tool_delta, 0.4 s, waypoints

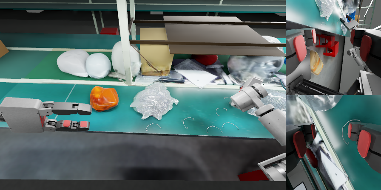R 655 683 648, 43 69 58, -48 72 -50, 105. L -258 533 359, 93 33 19, 33 -94 1, 106. Base. Head 0 46. Camera 741, 0 72 69, 100 0 0

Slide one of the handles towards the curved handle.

R503502498500500501501 L500500500 B500500500
